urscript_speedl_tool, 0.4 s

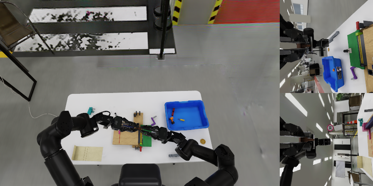R -11 1069 332, -96 -18 19, -19 -1 -98, 14. L -46 1067 338, 90 42 -12, 15 -5 99, 13. Camera 1339, -2 87 49, 100 2 0

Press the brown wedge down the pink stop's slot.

speedl(in_tool([0.000, 0.001, 0.001, 0.00, 0.00, 0.00]), a=5) # right
rq_move(255) # right
speedl(in_tool([0.000, 0.000, 0.000, 0.00, 0.00, 0.00]), a=5) # left
rq_move(186) # left
